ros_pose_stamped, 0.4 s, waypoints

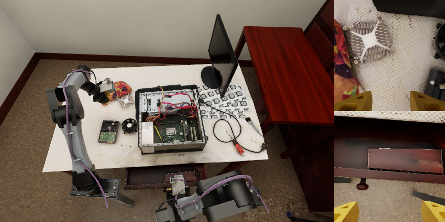R 18 -55 77, 57 9 -82, 19 -98 3, 54. L 479 353 159, 18 -45 -87, -95 -30 -4, 30. Camera -110 -12 1003, 52 3 -85, 5 -100 0
right_pose: {position: {x: 0.0178, y: -0.0550, z: 0.0766}, orientation: {x: -0.949, y: -0.094, z: -0.302, w: 0.015}}
right_gripper: {position: 0.0544}
left_pose: {position: {x: 0.4791, y: 0.3534, z: 0.1590}, orientation: {x: 0.776, y: -0.577, z: 0.215, w: 0.132}}
left_gripper: {position: 0.0301}

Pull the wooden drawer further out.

right_pose: {position: {x: -0.0042, y: -0.0213, z: 0.0374}, orientation: {x: -0.939, y: -0.091, z: -0.330, w: 0.028}}
right_gripper: {position: 0.0538}
left_pose: {position: {x: 0.4867, y: 0.3383, z: 0.1254}, orientation: {x: 0.718, y: -0.641, z: 0.198, w: 0.187}}
left_gripper: {position: 0.0298}
